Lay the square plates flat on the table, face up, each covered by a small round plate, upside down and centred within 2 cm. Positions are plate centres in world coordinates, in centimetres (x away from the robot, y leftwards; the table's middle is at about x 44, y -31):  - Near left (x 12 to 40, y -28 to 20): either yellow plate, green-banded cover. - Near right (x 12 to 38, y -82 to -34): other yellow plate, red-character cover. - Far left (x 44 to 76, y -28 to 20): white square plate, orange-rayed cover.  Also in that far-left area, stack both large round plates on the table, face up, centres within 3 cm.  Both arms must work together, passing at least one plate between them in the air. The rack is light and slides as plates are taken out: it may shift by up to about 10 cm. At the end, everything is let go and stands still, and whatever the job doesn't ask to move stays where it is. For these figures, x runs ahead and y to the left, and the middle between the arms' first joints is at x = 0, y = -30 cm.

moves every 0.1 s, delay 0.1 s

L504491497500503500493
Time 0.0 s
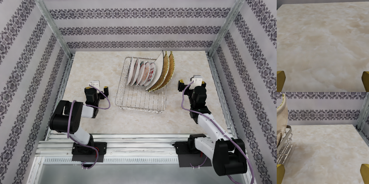C560 R582692382509524597600497492093 L434723392493540591600505506093

L508482494500506500493
L518463488500511499480
L526448484501516499483
L534447481500520499475
L541453482498523500484
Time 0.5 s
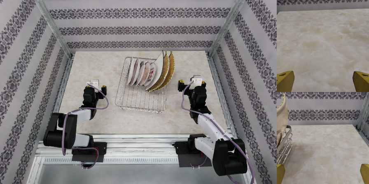C560 R582692382509524597600497492093 L438709388503537593600503496063

L547464482495525501481
L550471482495526501489
L551477484495525501486
L550479486497523500491
L542481489499519500495
